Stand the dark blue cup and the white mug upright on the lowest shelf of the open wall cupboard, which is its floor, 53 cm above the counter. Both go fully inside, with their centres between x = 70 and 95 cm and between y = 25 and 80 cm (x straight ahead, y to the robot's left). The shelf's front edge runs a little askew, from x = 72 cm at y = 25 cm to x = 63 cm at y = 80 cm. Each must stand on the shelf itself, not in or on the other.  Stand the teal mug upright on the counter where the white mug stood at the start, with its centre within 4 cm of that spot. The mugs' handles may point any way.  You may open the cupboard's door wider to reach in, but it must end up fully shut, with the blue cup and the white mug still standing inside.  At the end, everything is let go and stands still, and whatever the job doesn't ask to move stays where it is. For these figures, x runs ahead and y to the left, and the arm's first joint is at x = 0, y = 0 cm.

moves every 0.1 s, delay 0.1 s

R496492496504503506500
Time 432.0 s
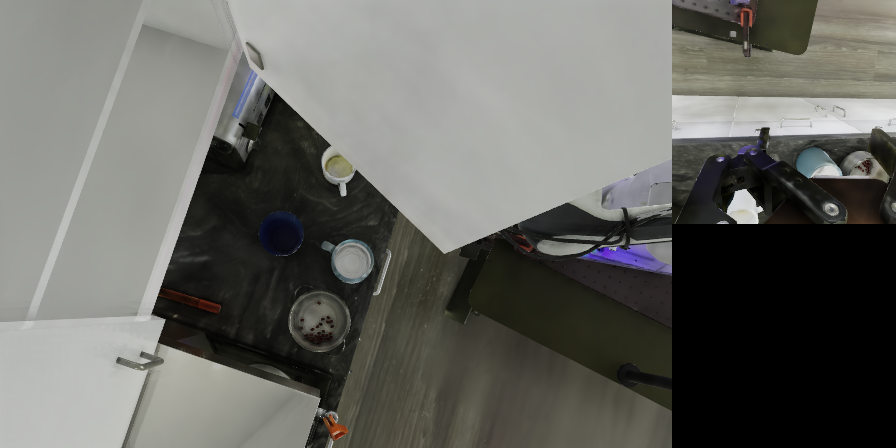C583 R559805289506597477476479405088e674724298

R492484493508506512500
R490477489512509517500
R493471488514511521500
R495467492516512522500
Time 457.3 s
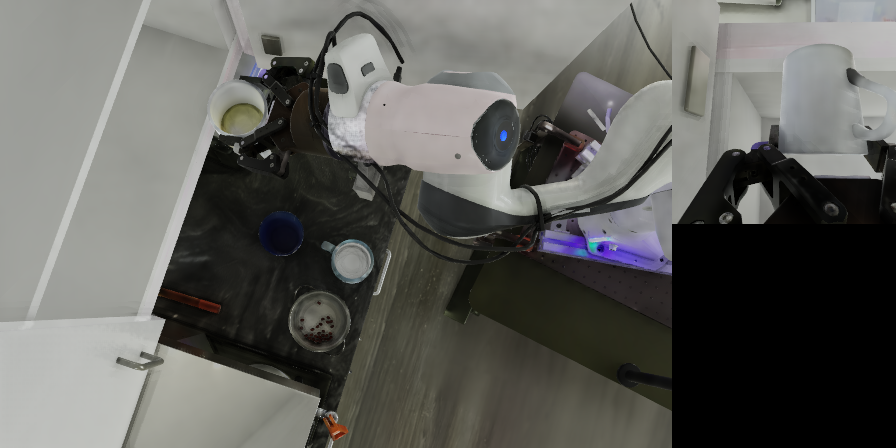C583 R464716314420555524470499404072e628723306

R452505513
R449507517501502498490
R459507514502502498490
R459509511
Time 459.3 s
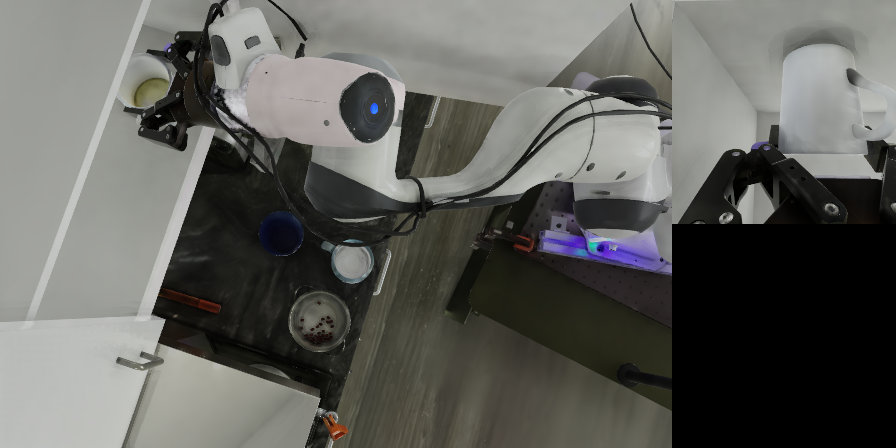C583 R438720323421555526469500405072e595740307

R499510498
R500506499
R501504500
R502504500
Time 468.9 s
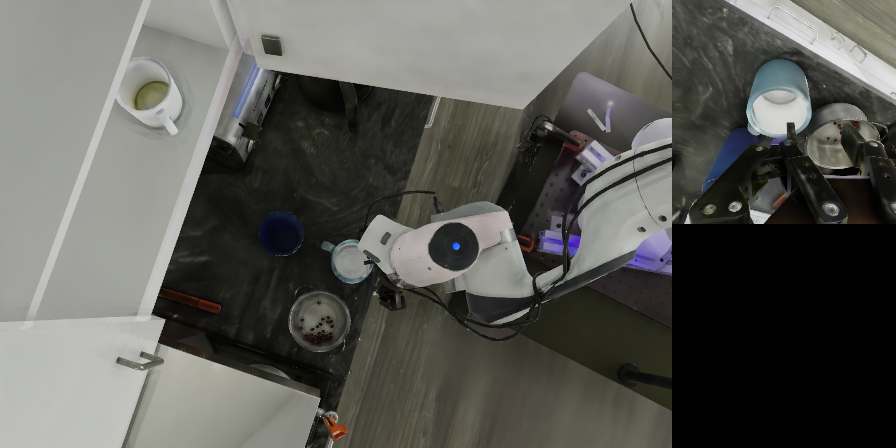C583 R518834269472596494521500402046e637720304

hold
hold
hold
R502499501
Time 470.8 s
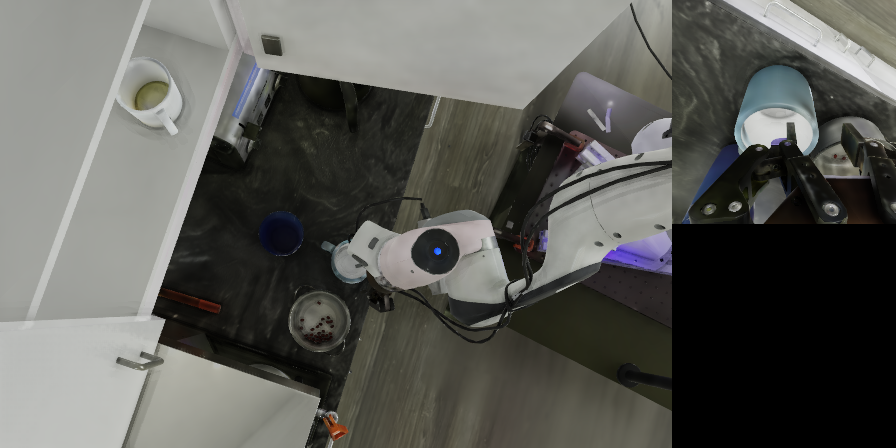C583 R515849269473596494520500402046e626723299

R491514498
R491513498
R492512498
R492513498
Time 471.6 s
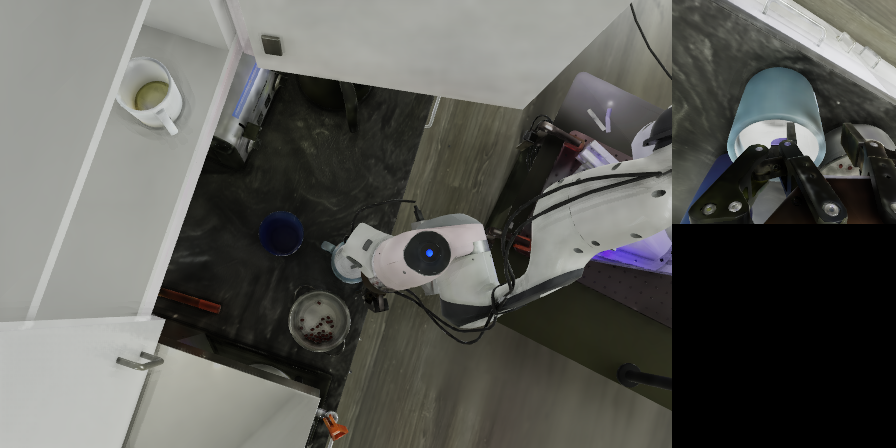C583 R513854268473596495520500402046e621725297

R495503498
R496503498
R497503498
R498503498
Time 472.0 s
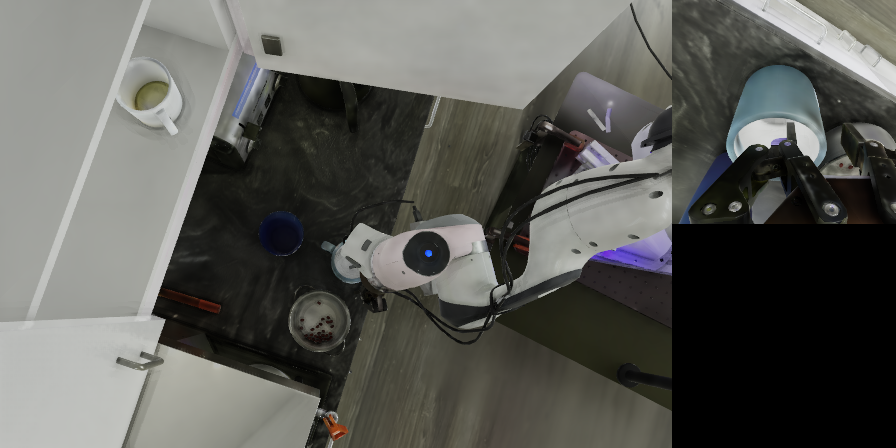C583 R512855268472596494521500402046e620726297

R498502499
hold
hold
hold
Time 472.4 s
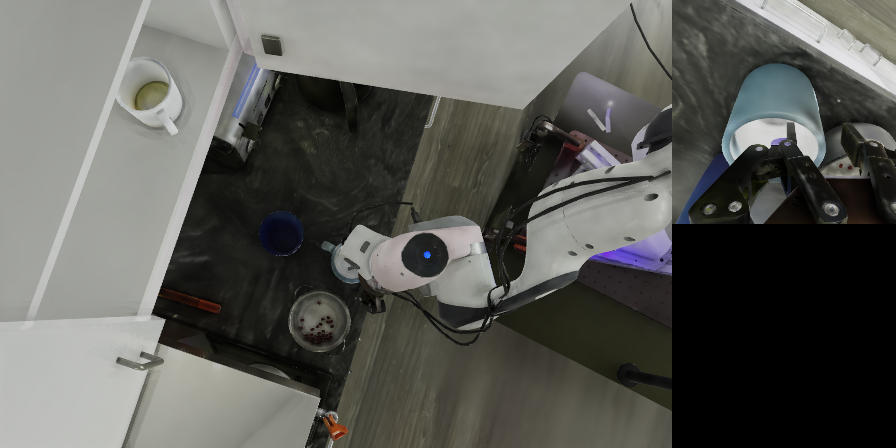C583 R511855268472596494521500402046e619726296

hold
hold
R501499501499500500475
R501499501499500500475
R501499501500500500467
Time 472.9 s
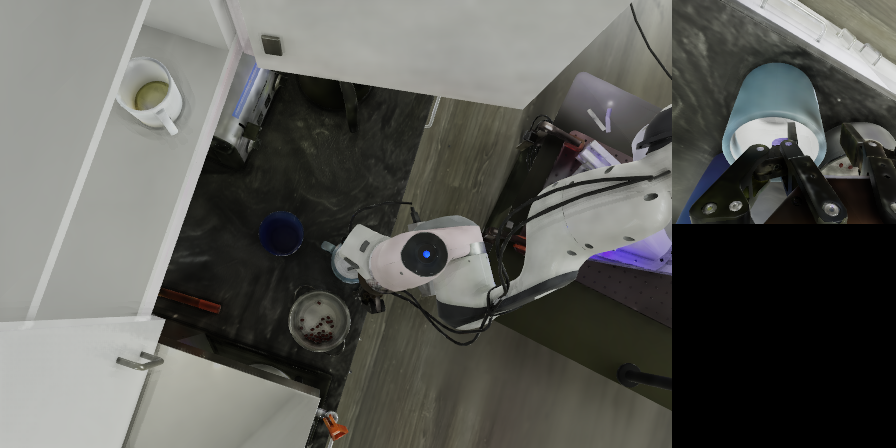C583 R511855268472596494521500402028e619726296

R501499501500500500483
R501498500500500500480
R501498500500500500489
R501497500500500500490
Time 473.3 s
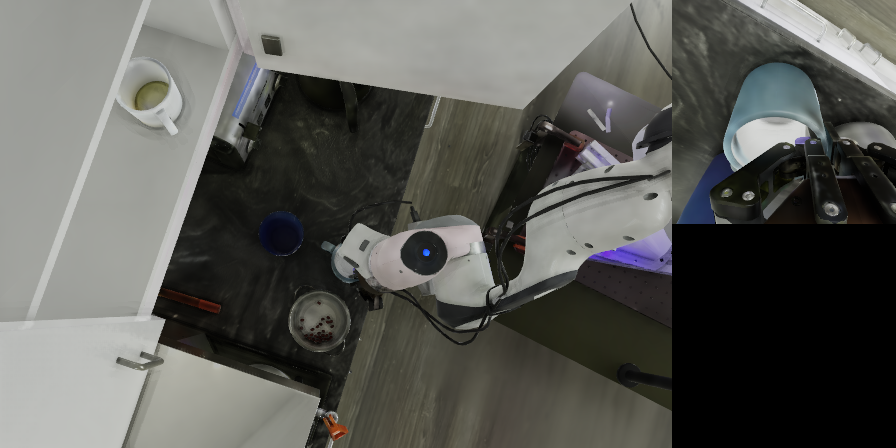C583 R511855268472596494521500402007e619726296

R502497500500500500493
R502497500500500500493
R502496500500500500493
R501486500
R501476501
R502455501
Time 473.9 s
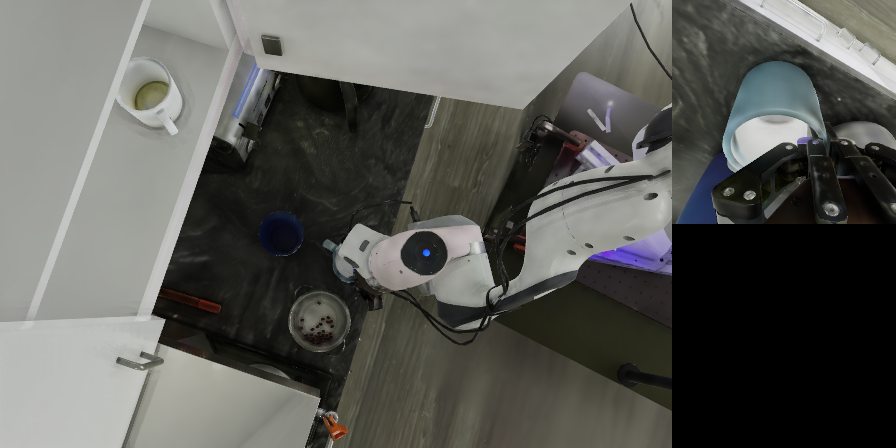C583 R511854268472596494521499402007e621725297

R503438501
R504446502
R505462504
R505481506
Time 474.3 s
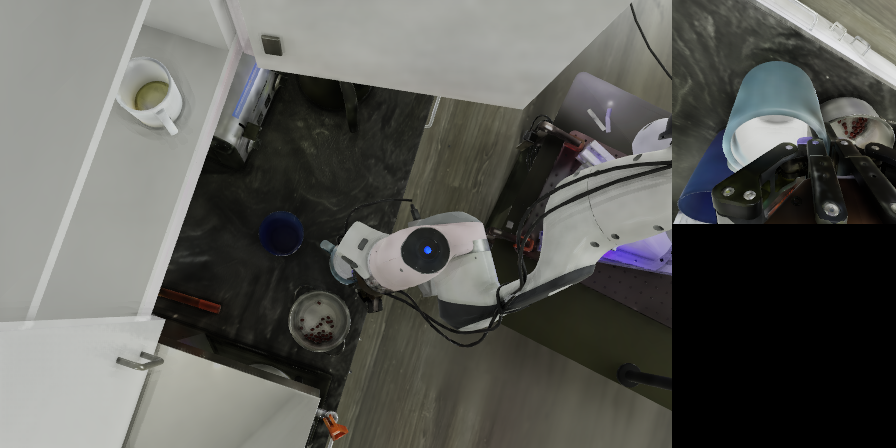C583 R510840266472596492521498402007e626723299

R505495506
R503500505
R503500503
R502499502
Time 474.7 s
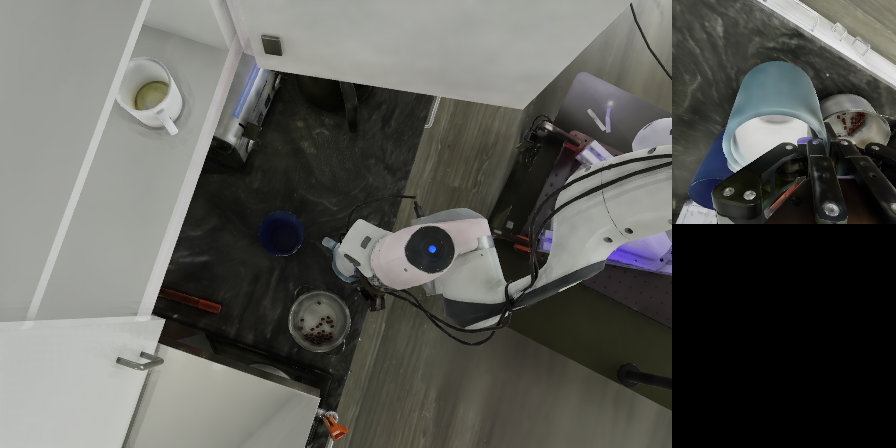C583 R511839268472596494521500402007e629722300

R501498501
R501498500
R501498499
R501498499
R501499499
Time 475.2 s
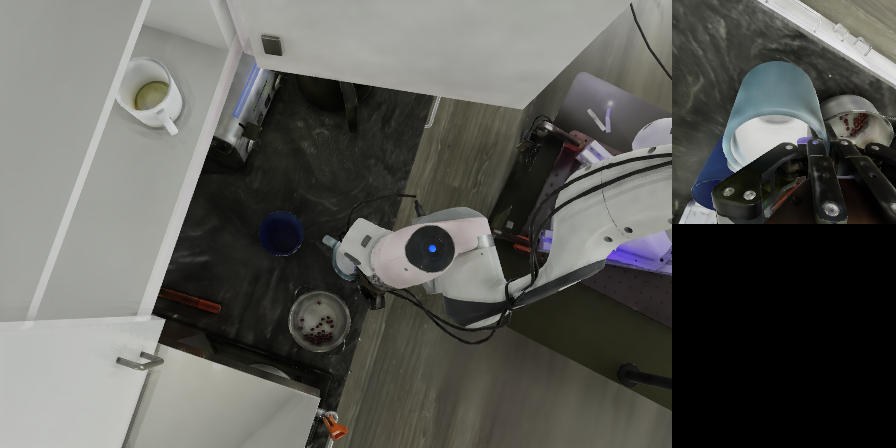C583 R511839268472596494521500402007e629722300

hold
hold
hold
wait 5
R502498514500503500493
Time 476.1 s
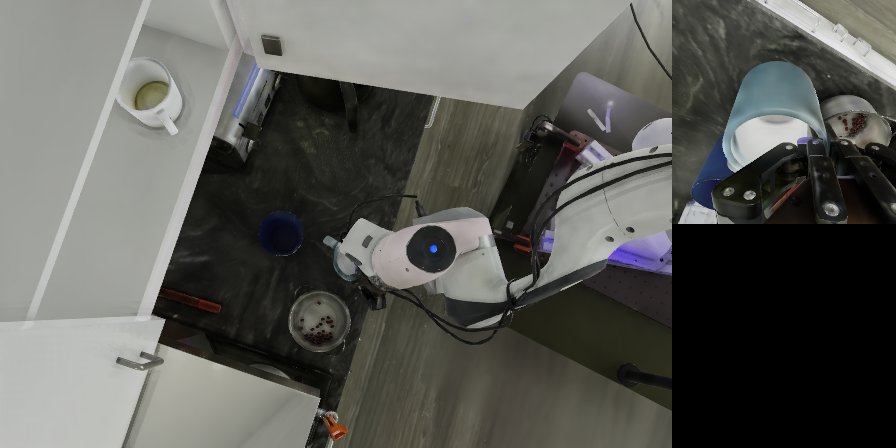C583 R512839268472596494521500402007e629722301

R505497529500506499493
R507496536500507499493
R503497543500508499493
R498498546500510499493
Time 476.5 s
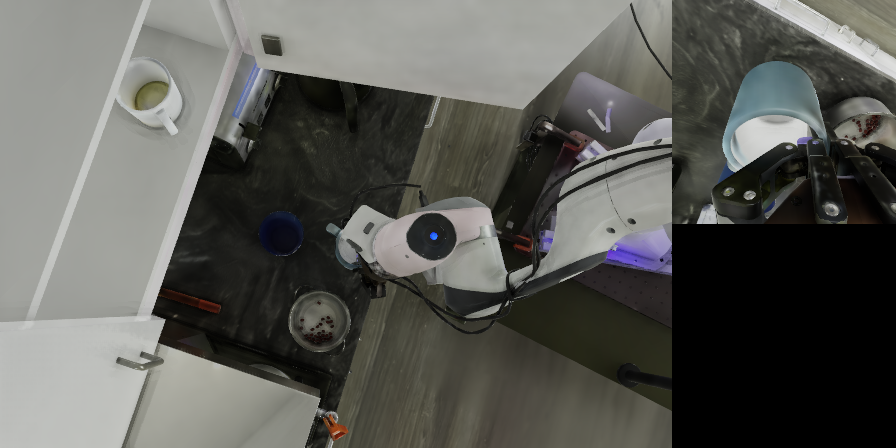C583 R512838277473596495514499401007e630722302

R494500542501509499493
R489501542501509500493
R485501542501509501493
R483501539500508501493
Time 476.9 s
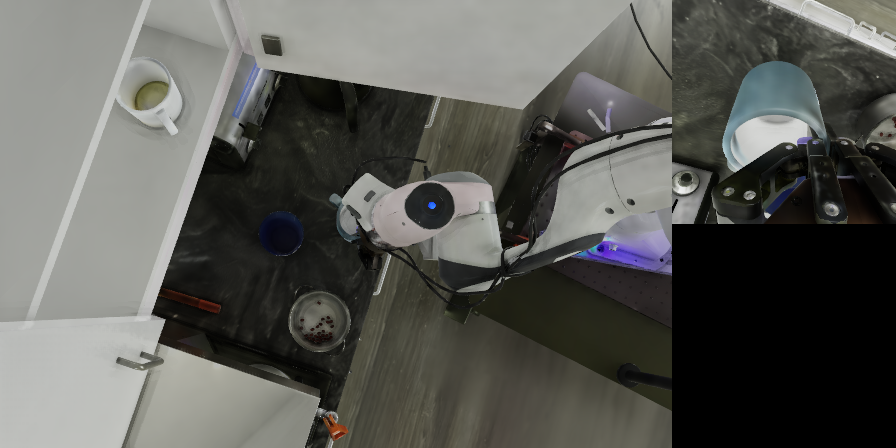C583 R511838289473596498505499400007e631722305

R480501542501509501493
R477501544501509501493
R477502541501509501493
R474507542501508501493
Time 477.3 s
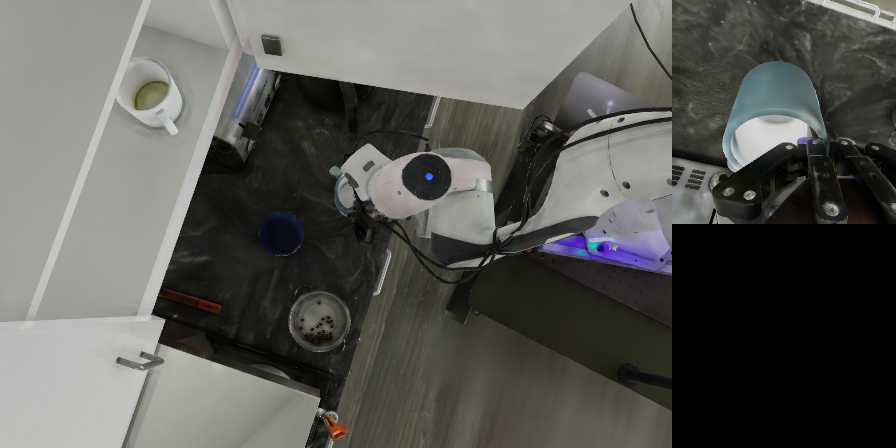C583 R509837302472596500495499400007e631722306

R471512543501508501493
R470514539501507501493
R473525527500505501493
R477532515
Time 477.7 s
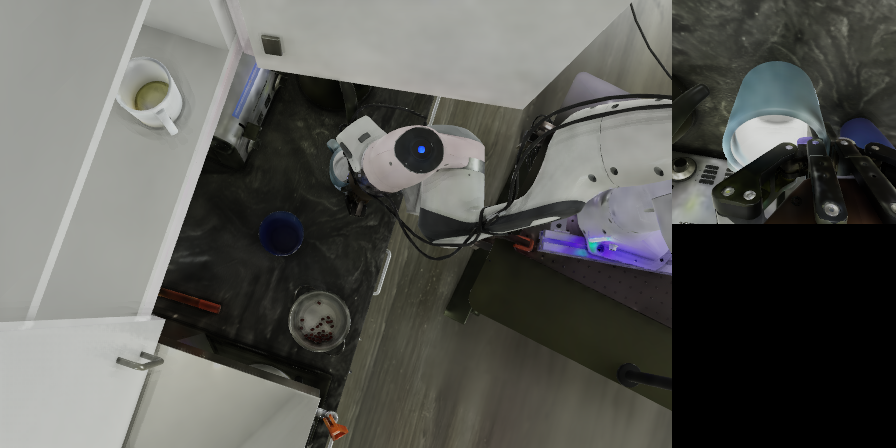C583 R505838313472596504487500401007e627723307

R481537506
R483535503
R485531502
R486525502
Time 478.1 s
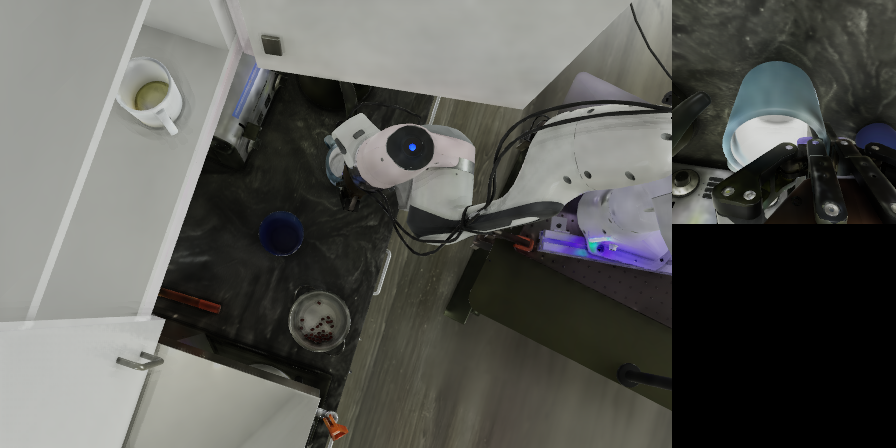C583 R504847315472596504486500401007e621724305

R487520502
R488518502
R488517503
R489518503
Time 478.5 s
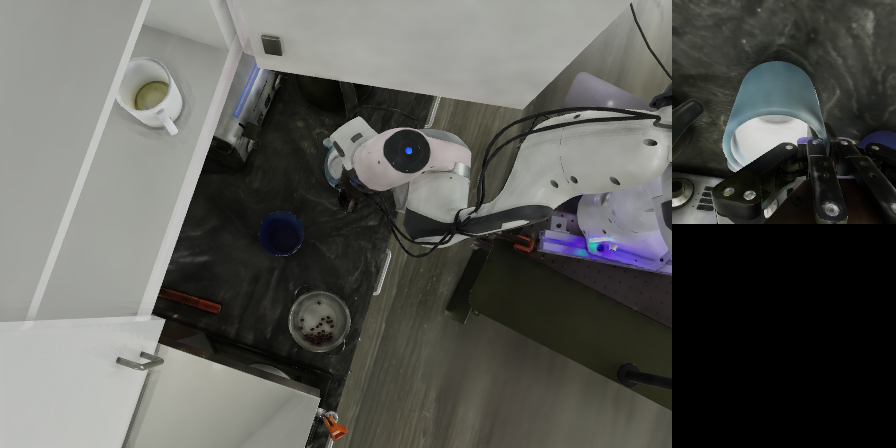C583 R503850314472596504486500401007e618726305

R489519503
R490517503
R490515503
R490512503
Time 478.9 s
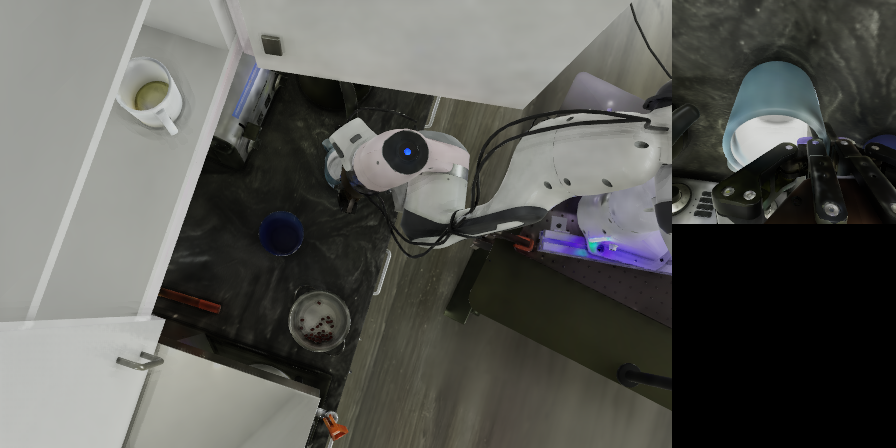C583 R503853315472596504486500401007e617726304

R490510502
R490509502
R490509502
R491508503
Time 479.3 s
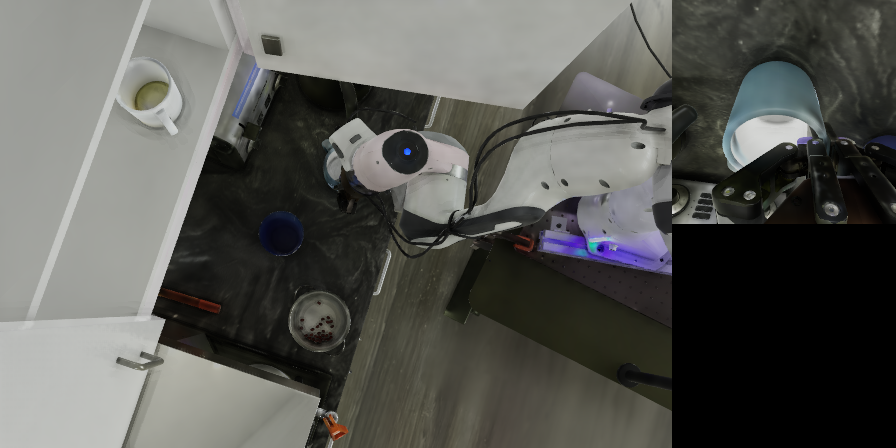C583 R503854315471596503486499401007e616727304

R492506503
R494503501
R496500500
hold
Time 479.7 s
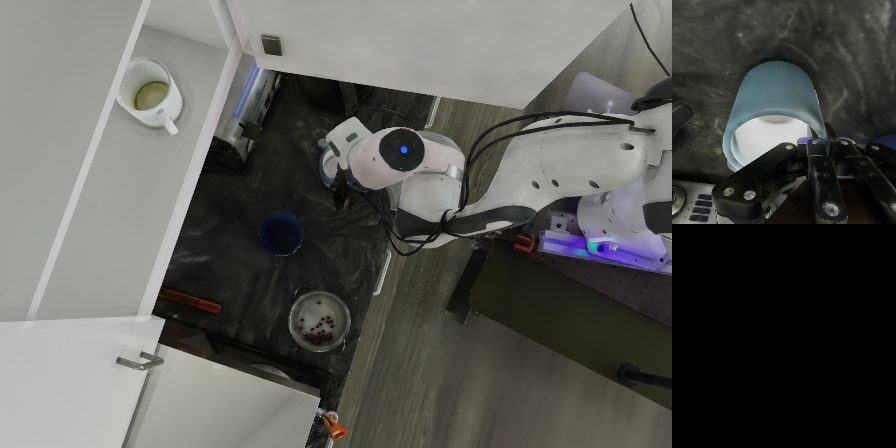C583 R500855315471596503487499401007e614728304

hold
R502500499
R502500500
R502500499
R502500499
R502500500
R502500499
R502500499
R502500499
R502500500500500499536
R502500499500500499536
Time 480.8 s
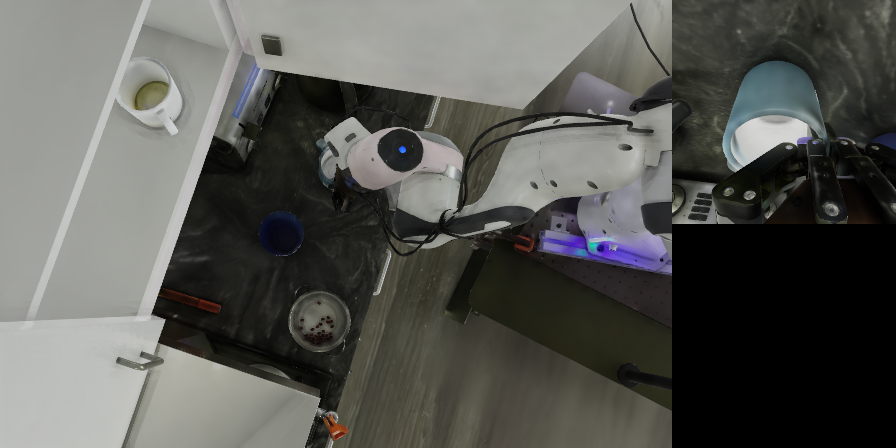C583 R500855315471596503487499401007e613728304

R502500499500500499536
R502500500500500499524
R501500500500500500512
hold
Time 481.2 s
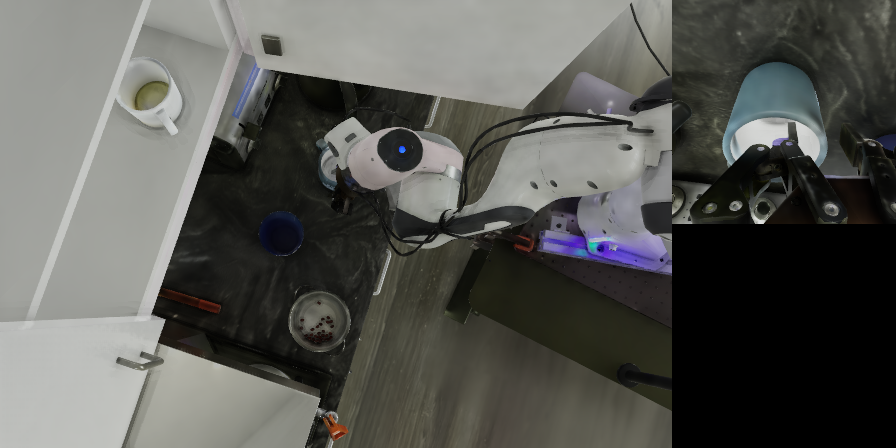C583 R501855315471596503487499401044e614727304

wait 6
R506481499
R511464498
R517447498500500500517
R523435498501500500517
R524443488502505506540
